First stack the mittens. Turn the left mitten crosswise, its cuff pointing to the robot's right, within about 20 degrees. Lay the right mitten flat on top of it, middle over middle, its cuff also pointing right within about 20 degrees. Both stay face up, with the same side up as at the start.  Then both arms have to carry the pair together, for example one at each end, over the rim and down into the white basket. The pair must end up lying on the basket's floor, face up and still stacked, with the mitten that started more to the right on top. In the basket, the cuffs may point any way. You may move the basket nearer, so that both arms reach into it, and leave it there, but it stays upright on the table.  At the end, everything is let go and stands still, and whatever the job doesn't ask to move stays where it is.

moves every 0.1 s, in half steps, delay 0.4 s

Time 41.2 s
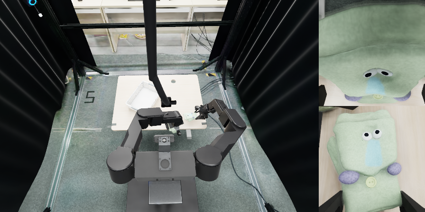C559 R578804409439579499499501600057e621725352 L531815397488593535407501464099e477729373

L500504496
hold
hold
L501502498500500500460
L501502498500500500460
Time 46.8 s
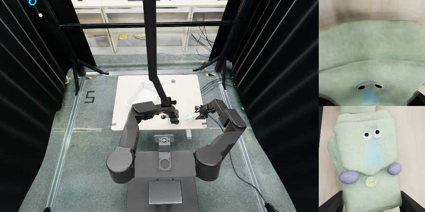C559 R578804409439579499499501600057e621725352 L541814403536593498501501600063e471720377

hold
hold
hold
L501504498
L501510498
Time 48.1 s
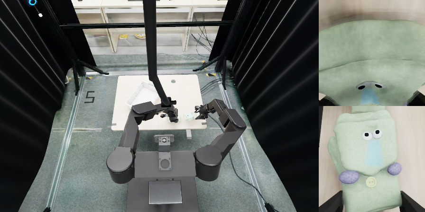C559 R578804409439579499499501600057e621725352 L539815407535594501500499600063e470723376

L508512486498500499524
L508512486498500499506
L508506486
L508502490
L504500495
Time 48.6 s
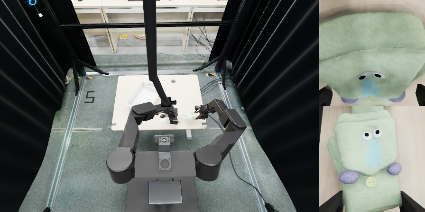C559 R578804409439579499499501600057e621725352 L539816407535594501499499600091e470724376

L501482496
L501464498
L501436498499502508500
L491414514502500516500
L493410523507500522500
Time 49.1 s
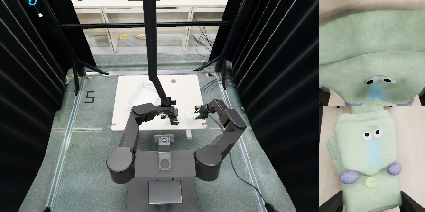C559 R578804409439579499499501600057e621725352 L540817405535594501499500600092e470723376

L493426512504502529500
L500450504501502524500e518472503
L515458501502504516500e520482499
L509474505
L499488508
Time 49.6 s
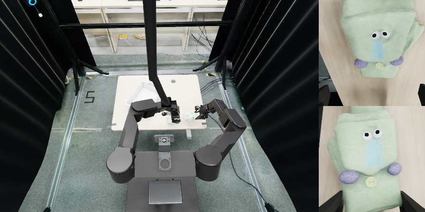C559 R578804409439579499499501600057e621725352 L538802405517599499498502600092e470716377

L495490513
L495490513
L495490513
L495490513
L495490513
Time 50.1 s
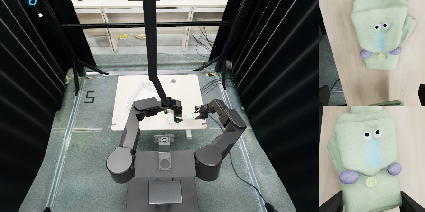C559 R578804409439579499499501600057e621725352 L540799403510600499501501600092e473713378

L496492511
L497496507
L497500503
L497500503
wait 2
R477500498500502500490 L478496500500492500500
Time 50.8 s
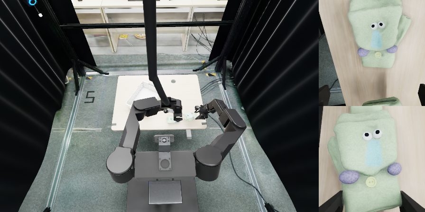C559 R578804409439579499499501600057e621725352 L540797404510600500500500600092e472712378

R455502495 L457494501500484500500
R430502488501502503490 L438492493498482499500
R418506486 L439490485498480499500
R415506482499498504490 L447488477499482497500
R433502491 L471490476497494497500
R424502490500498504490 L467490479497492497500
R420506491 L457488484499484497500
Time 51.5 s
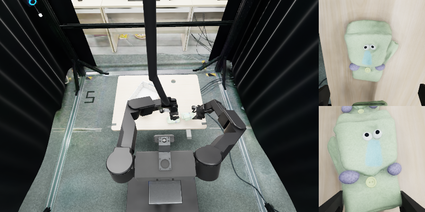C559 R569805408441581502504500600057e621728351 L528796408508600503482499598092e462712379

R405510481500498504490 L440486483499482497500
R422506485500496504490 L457490488498488499500
R437506485499496504490 L466490483496488499500
R451510494 L468488483499482497500
R449514489 L455488483499482497500
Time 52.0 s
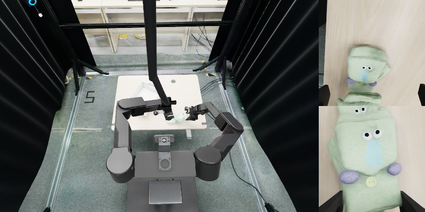C559 R555806408442581505509500600057e619732350 L516794407509600505465499594092e448711378

R456510487 L469494486498490499500
R471514491 L493492485497486501500
R482524495 L503490486496472500500
R485526494 L508492484496470500500
R487522495 L511496483495470502500
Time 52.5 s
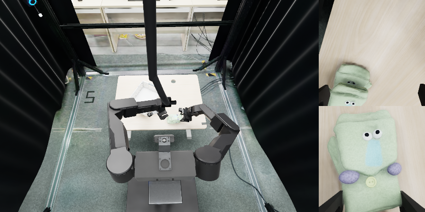C559 R546808406441581505508500600057e616736352 L504793406507600505450499587092e437710377

R492514499 L514500480493470502495
R492510499 L521502478492472499495
R490510498 L523506473490472498495
R490510498 L519510473489470500500
R490510498499500502540 L520510476489470500500
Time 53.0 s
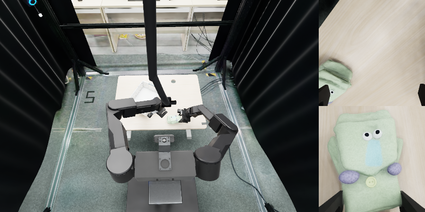C559 R545810406440580504507500600057e614738352 L501789408501600506424497565090e436710376

R493508497499500502540 L521508480490468498500
R499506497498500499534 L517508483490468498500
R500502500500502500514 L511510487489466500500e521510502
L511510489489464500494e521510502
L510506497495466502494
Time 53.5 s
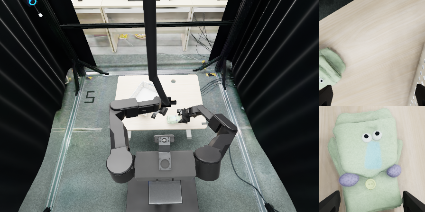C559 R543811405440580504507500600085e614738352 L502788407499600500407500537085e439712377

L510504495493466497495
L511510489491466496500
L509512486491464496500
L513510488491464496500
L515510489489466496500
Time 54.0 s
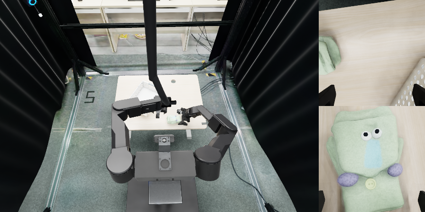C559 R544812406440580505508500600098e614738352 L502786407500600494400500503079e443714377

L515510489489466496500
L512512490491464495495
L512512490490464494495
L511512487490464492495e497494501
L512510490492464493500
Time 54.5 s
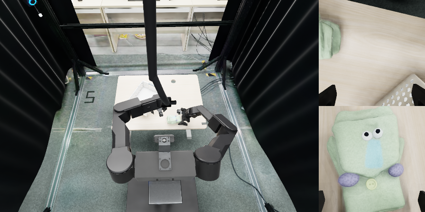C559 R543812406440580505508500600098e614739352 L502785407504599489405501469078e443718377

L492492521506474502500e491464507
L486480531506484502500e494474504
L483496517501494503500
L494508498
L497506497
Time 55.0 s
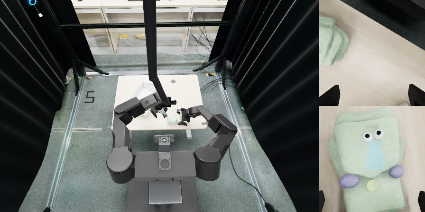C559 R543812405440580505508500600098e614739352 L506787403513598485417503445071e443721376

L495506496
L495506496
L497506497
L497506497
L496506499
L496504499
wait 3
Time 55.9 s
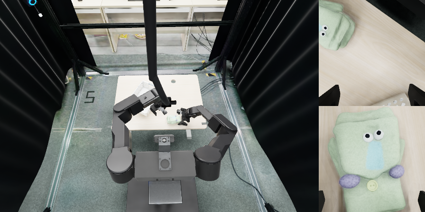C559 R543812405440580505508500600098e614739352 L504786406513598486418502442071e443717377

hold
L500500504497484497500
L501498509495468496500
L493502534495458496500
L487508546495456496500
L498506538493456491495e499490502
L500508539494458493495e502472507
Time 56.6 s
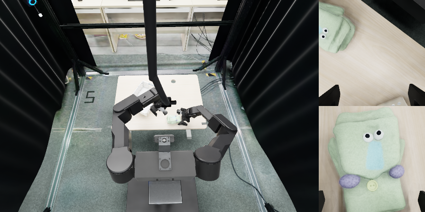C559 R543812405440580505508500600098e614739352 L505785405516598485424503435071e442718376

L475506548500464506495
L483492556501460498500
L488492549499460497500
L488496547499462497500
L489500545501462496500
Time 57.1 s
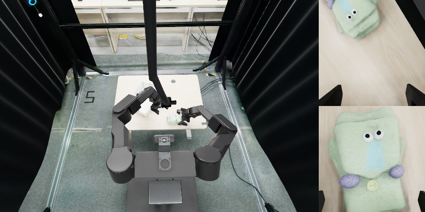C559 R543812405440580505508500600098e614739352 L505787414527595488453502412065e441719376

L492498542500460494500
L494500538498462493495e491506496
L498506533497462492495
L496508533500464496495
L497510531498464493500
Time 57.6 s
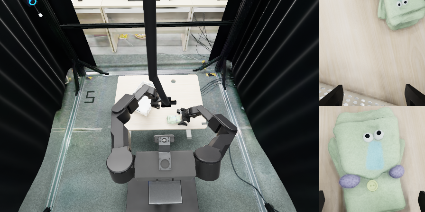C559 R543812405440580505508500600098e614739352 L504785426534594500487504401063e440719376

L501504530499464491500
L504502534501464492500
L506500530501464492500
L506502528501464492500
L514500525504468491495
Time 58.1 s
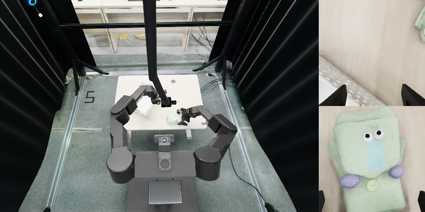C559 R543812405440580505508500600098e614739352 L503786437537592513523504403056e438722375

L516498525504468491495
L520496525504468491495
L527496525504470491500
L536494522505472491500
L534496522505472491500e533528498
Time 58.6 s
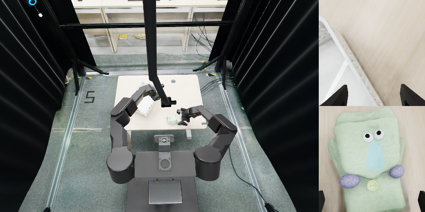C559 R543812405440580505508500600098e614739352 L499786448534590529558505419051e438726374

L528500511503484493500e523524496
L528504506501486492500
L519502512501484496500
L519500512501486496500
L517502511501486496500
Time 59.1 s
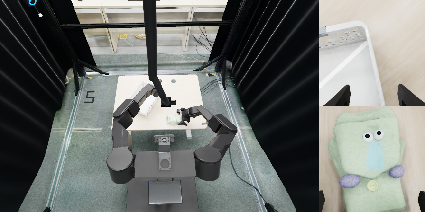C559 R543812405440580505508500600098e614739352 L500785455528586542578504438049e441729373

L517504506501490498500
L517506506501492498495
L516504508501488496495
L515504506501490498500
L517504500
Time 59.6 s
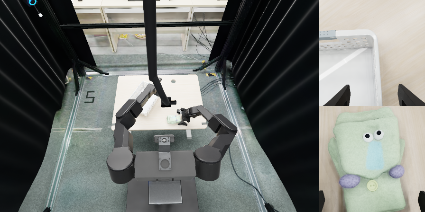C559 R543812405440580505508500600098e614739352 L500785459523585547586504449049e444731373

L518504498
L516502498
L516500498
L517500496
L517500496
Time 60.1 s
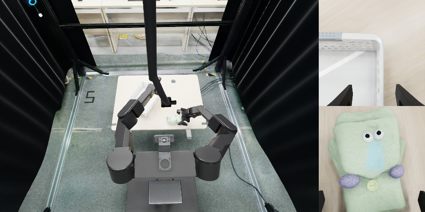C559 R543812405440580505508500600098e614739352 L500785461520584550589505455044e447731374

L514500497
L510502497
L503502499
hold
hold
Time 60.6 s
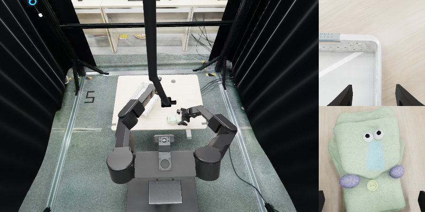C559 R543812405440580505508500600098e614739352 L501785461521584549589504455044e448731374

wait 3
L505516504500498500500
L510532508
L512554509498498499500
L507566509497496501500
L494562504495494502500
L487548501496496505500
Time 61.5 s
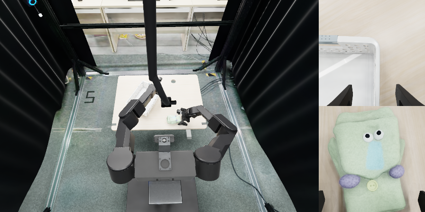C559 R543812405440580505508500600098e614739352 L503788462522584550589504455044e451731374

L484526502
L486512503
L497498503
L501496503
L503492503502502501460
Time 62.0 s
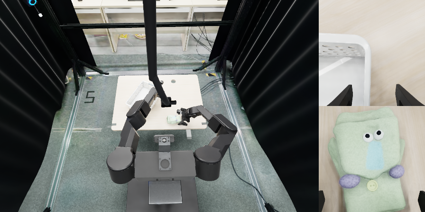C559 R543812405440580505508500600098e614739352 L504800463521584549590502457044e461731374

L503494503502502501460
L503492503502502501472
L501494503502500501493
L503492503500500500494
L501494503500500500494
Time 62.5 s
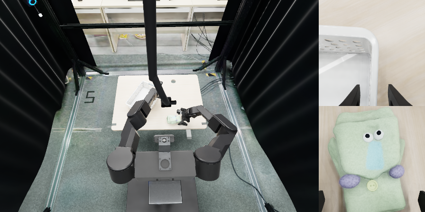C559 R543812405440580505508500600098e614739352 L504801463521584549590503457008e462731374

L504496501500500500494
L500490494500504500494
L499484487500506500494
L489476472503516497494
L475482454503520499494
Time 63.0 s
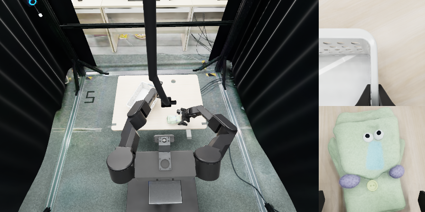C559 R543812405440580505508500600098e614739352 L504801463520584550590503457007e459732374

L470488439503526499494
L482488431503532497494
L495488445503526497494
L492492443503524497494
L485494434503528499494
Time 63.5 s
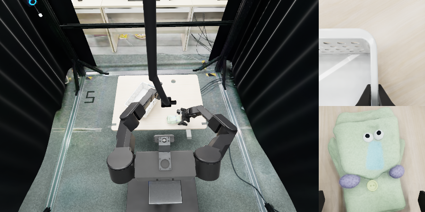C559 R543812405440580505508500600098e614739352 L500797455525585545585503447007e446736371

L477500442503522499494
L471502442501520498494
L479496432501528498494
L482496442503524499494
L475498441500520500494e451512466
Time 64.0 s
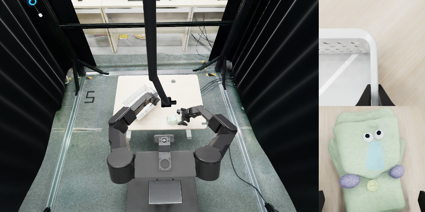C559 R543812405440580505508500600098e614739352 L497796440535585540571504429007e429740365

L477498431500526500494e448512463
L481496443501520496494
L472492449503520499494
L473490441503526499494
L476494446503520499494
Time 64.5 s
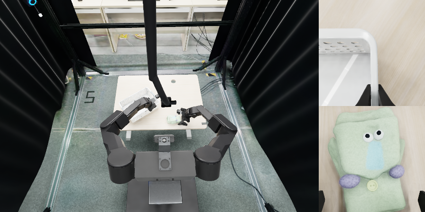C559 R543812405440580505508500600098e614739352 L494797424543585529552503414007e417741359

L473502441500520500494
L476500429501526498494
L475498441500522500494
L474500445499520502494
L480498447503520499494
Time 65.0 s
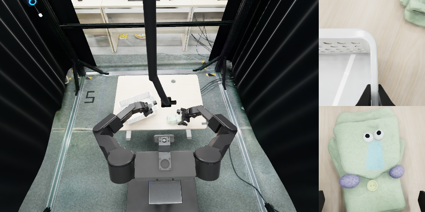C559 R543812405440580505508500600098e614739352 L489796412549585521534503406007e407740353

L479498449503518499494
L481502461499512502494
L486504469500510500494
L491504473501510498494e487508482
L484508475500506500494e486508480
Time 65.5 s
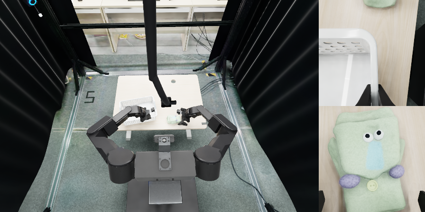C559 R543812405440580505508500600098e614739352 L485796398552584511516504401007e401738348

L486506480500504500494
L486498486
L490498492503502499494
L490502488503504499494
L488504487
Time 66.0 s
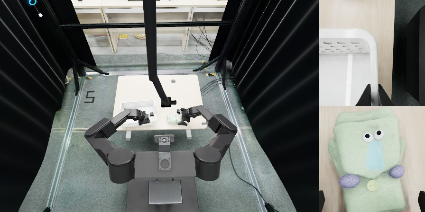C559 R543812405440580505508500600098e614739352 L483798392552585506508502400007e399739346

L489506485500504500494
L490504488
L491502495
L491502496
L491502496
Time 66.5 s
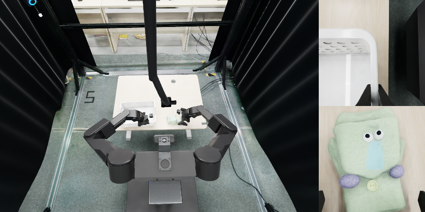C559 R543812405440580505508500600098e614739352 L482799390553585505504504400007e398739345

L491502496
L491502496
L493502495
L497500497
hold
hold
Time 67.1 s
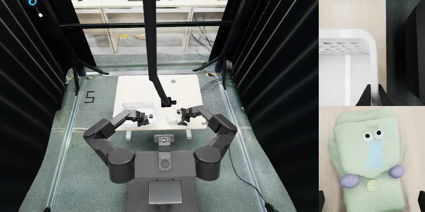C559 R543812405440580505508500600098e614739352 L482799390553585505504504400007e397739344

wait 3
L500500500500500500530
L500500500500500500530
L500500500500500500523
L499498502500500500505
hold
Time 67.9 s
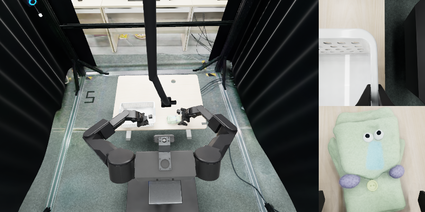C559 R543812405440580505508500600098e614739352 L481799389553585505504503400013e397739344

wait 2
L499482502500498500506
R499500502500498500500 L499466502500498500506
R501500503500496500500 L514444509503502499516
R504498506 L528430517503502497513
R503500508500498500500 L554444533506502496519
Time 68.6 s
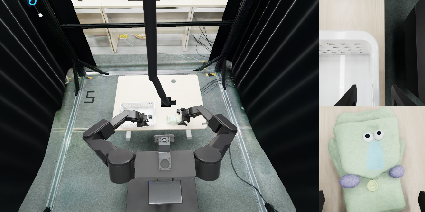C559 R543812405440580505508500600098e614739352 L481799389553585504504502400038e397738344

R503500508 L573470532504502495514
R501500509501496498500 L584488528500502494508
R495500502 L573498534500500496513
R496498500 L563506541501498498512
R500500500499496502500 L566510540501500498507
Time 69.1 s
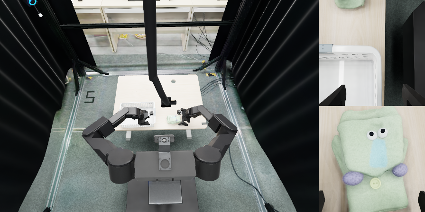C559 R544812406440580503506500600098e613738352 L489789391554584504504502400064e399737347

L566522534499500497512
R503500503499496497500 L561532536498498499511e568524530
R499498502 L557540535497498501506e567524526
R499500504 L563540532497498497512
R500502500500496500500 L560548527496498499512
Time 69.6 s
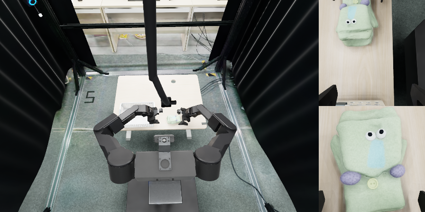C559 R544812406440580502503500600098e612738354 L506790397559581504504502400081e413741356

R501502498 L553552524496498500506
R497506501 L545558517
R495508502501496503500 L534562511
R496508500 L519548505
R500510500 L509548499
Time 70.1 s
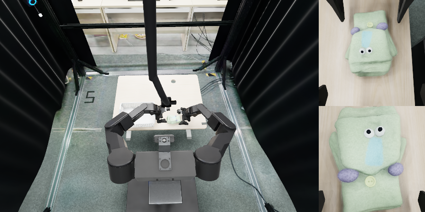C559 R544812406440580500501501600098e611737355 L520798405561579504504502400097e427745361

R500510500 L508548497
R501512498 L507548494
R499510497 L509542493
R500512496 L508534495
R500512496 L507532494
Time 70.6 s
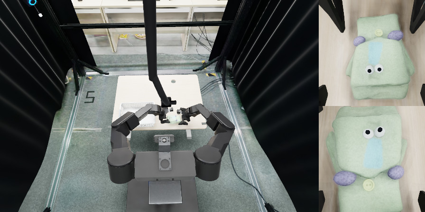C559 R544814407439580500500500600098e610738355 L524807407561579505505502400097e435747363

R500512496 L505526493
R500512496 L505526493
R500512494 L507526494
R500512494 L507524492
R500512494 L507522492
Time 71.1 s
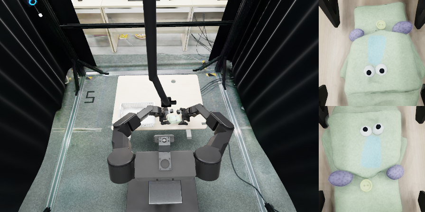C559 R543815407439580500500500600098e609738356 L525812407561579504505501400097e438748363

R500512494 L507522494
R501510492 L505518493
R501510492 L505516493
R500508494 L505514493
R501510492 L505514493
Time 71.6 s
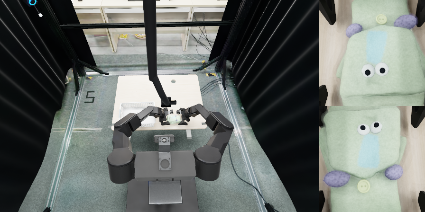C559 R543816407439579500500499600098e609738356 L525815407561579504505502400097e439749363

R500508494 L505514493
R500506494 L505514493
R500504496 L506508496
L503504497
Le500508496
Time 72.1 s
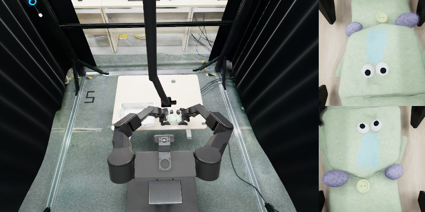C559 R543816407439580500499500600098e609738356 L525815407560580504505501400097e439749363

hold
hold
hold
hold
R499500497498500499460 L498502499499498497460
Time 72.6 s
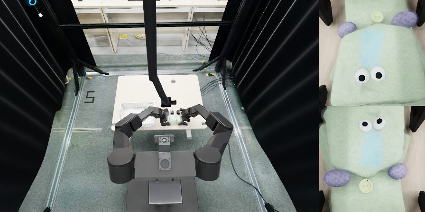C559 R543817407439580500499500600098e608739356 L526816406560580503504501400097e440750363

R499500497498500499460 L498502499499498497460
R501500498500500500460 L497500503502498501460
R500500500500500500475 L499498502502500501477
R500500500500500500484 L498498499500500500478
R500500500500500500484 L496498499500500500478
